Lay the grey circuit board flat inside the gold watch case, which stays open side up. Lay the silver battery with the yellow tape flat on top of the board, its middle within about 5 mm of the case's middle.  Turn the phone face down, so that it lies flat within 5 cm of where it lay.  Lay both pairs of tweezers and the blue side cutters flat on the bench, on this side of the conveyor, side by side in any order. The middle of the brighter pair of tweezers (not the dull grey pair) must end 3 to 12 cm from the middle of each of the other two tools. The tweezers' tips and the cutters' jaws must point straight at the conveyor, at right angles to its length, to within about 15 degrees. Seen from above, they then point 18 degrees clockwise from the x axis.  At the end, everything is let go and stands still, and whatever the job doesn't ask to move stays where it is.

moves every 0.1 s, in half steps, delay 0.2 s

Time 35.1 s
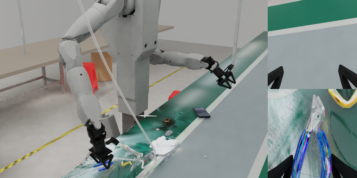C521 R460717555513598512569500428059e412593620 L661668710570560460442515420089e532639790 E500551

R503468519501508502490
R510484539501514502490
R514494556501518502490
R523502574502526499490
R528506587503532501490
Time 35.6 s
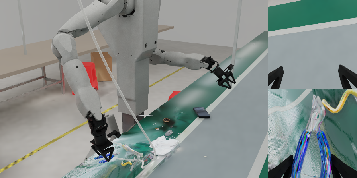C521 R462709558514599510562500422059e405584619 L661668710570560460442515420089e532639790 E500551

R532508604504538502490
R541508615503544501490
R547508630502548499490
R546512643504550499490
R549514651507552500490
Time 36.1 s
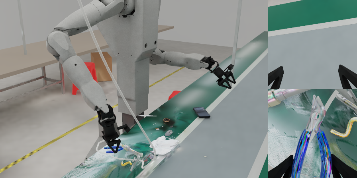C521 R472708577517599503530498405059e398584626 L661668710570560460442515420089e532639790 E500551

R554512647506554498490
R559508641503556498490e485598650
R564504645502562496490e499610677
R567502653503566498490e513616701
R570502665503570498490e518600683
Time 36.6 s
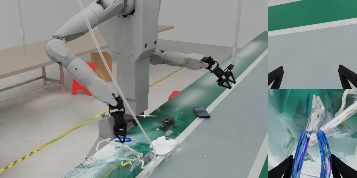C521 R483709604517599498492499400059e392597646 L661668710570560460442515420089e532639790 E500551

R569502663504568499490e520580655
R568502662506564498490e526572642
R557510638506550498490e529558618
R545518610506538498490e529548594
R531526564504522499490e524530546
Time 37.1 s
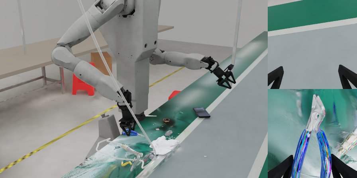C521 R493710625516598490456498410059e394610668 L661668710570560460442515420089e532639790 E500551

R520528525502508499490
R512528489
R504532485
R505530497e507496457
R506528501e503492447
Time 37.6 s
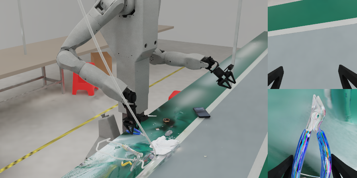C521 R497717638515599491444500417059e398615678 L661668710570560460442515420089e532639790 E500551

R504516488
R503508476
R506504491e503496479
R505500497e501496480
R502500496
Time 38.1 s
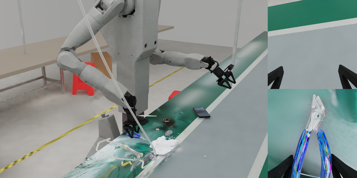C521 R497722638514599491444501417059e399615671 L661668710570560460442515420089e532639790 E500551

R503500493
R505500497
R505498497
hold
hold
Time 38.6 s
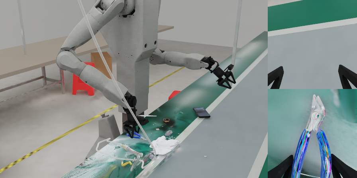C521 R497723638514599491444501417059e399614669 L661668710570560460442515420089e532639790 E500551

hold
R500500500500500500514
R500500500500500500514
R500496500500500500513
R500492500e494484463
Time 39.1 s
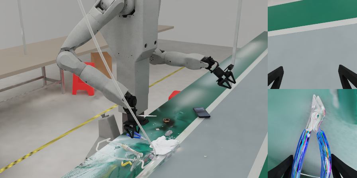C521 R498722638515599491444501417064e399614669 L661668710570560460442515420089e532639790 E500551

R498474501e486474454
R498452494
R498444494497494499500
R495448511502488499500e476458451
R485470527503476501460e480446424
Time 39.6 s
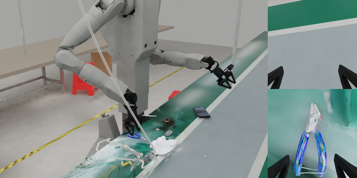C521 R499716636516598489444500417072e397610662 L661668710570560460442515420089e532639790 E500551

R486482522500468500460
R487490516496456498472
R492496524496448498493e512446403
R494496533498436497500e522444393
R496492527497428495500e528446399
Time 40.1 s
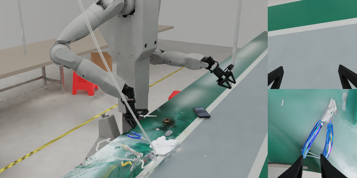C521 R496711644519598495467501405028e395600647 L661668710570560460442515420089e532639790 E500551

R498490523496422493500
R501490523497422492500
R502492525497426492500
R505492528499428491500
R503494529500434493500
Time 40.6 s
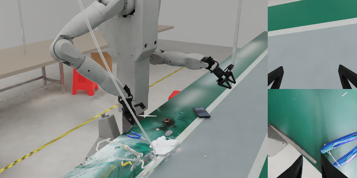C521 R493711656522597509533502406029e401590627 L661668710570560460442515420089e532639790 E500551

R504494524501438494500
R506498520502450496500
R507502514501460497500
R503510512501470497500
R501514512502478499500
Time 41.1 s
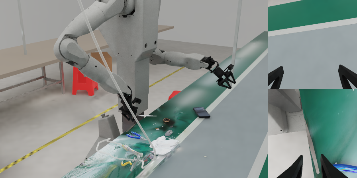C521 R492711666518596523578501437029e407588620 L661668710570560460442515420089e532639790 E500551

R500518507500490500500
R502520503
R501518502
R497518502
R497514502
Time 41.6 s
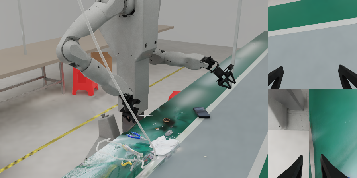C521 R493714667516595525585500448029e410590620 L661668710570560460442515420089e532639790 E500551

R498510501
R499506503
hold
hold
hold
